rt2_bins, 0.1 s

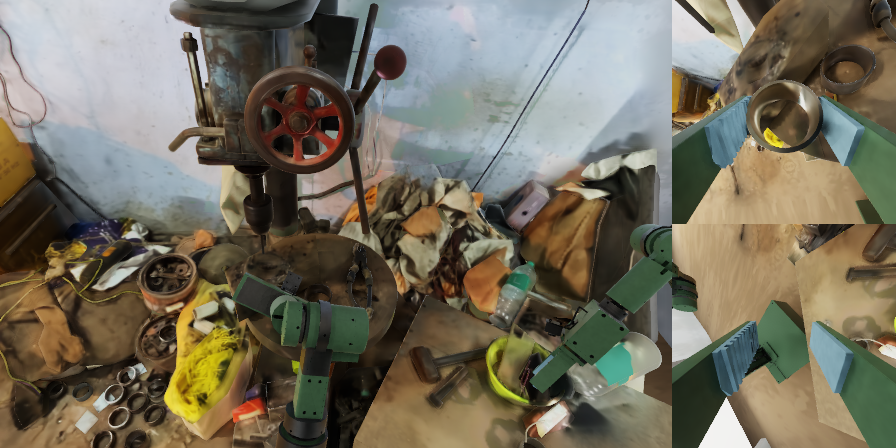R 381 -169 344, -23 54 -81, 54 -62 -57, 47. L 566 274 360, 71 10 -70, -27 -88 -40, 55. Camera 110 236 918, 77 -11 -63, -10 -99 4

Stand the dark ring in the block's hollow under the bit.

0 124 117 108 114 119 136 137 130 130 120 106 128 152 212
